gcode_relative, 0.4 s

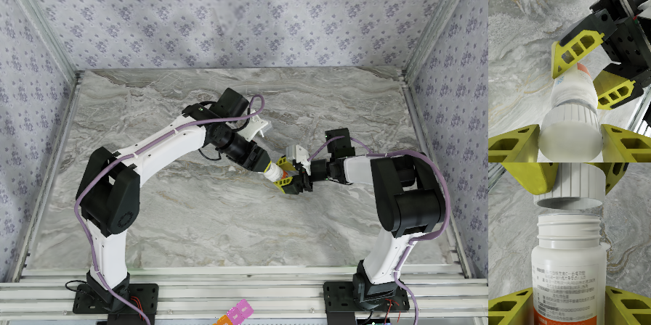R 300 -102 84, 6 94 -34, 100 -6 -1, 42. L 305 -50 141, -6 -62 -78, -65 -57 50, 39. Camera -164 -15 963, 50 0 -87, -1 -100 -1

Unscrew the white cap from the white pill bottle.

T1 G91 G1 X0.0 Y0.0 Z0.0 A0.0 B0.0 C0.0 S0.0
T2 G91 G1 X0.7 Y0.6 Z-0.4 A0.0 B0.1 C0.1 S0.0
